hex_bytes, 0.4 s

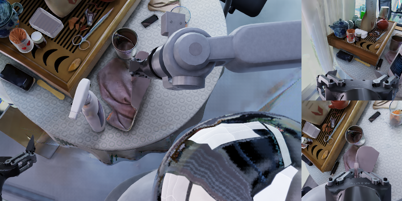R -40 876 305, -36 91 19, 93 37 1, 9. L -324 865 150, 0 61 79, 100 0 0, 101. Camera 1010, 0 97 26, 100 0 0

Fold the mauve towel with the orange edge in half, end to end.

7F36FA9C08786686F5FFF800800800800800800000
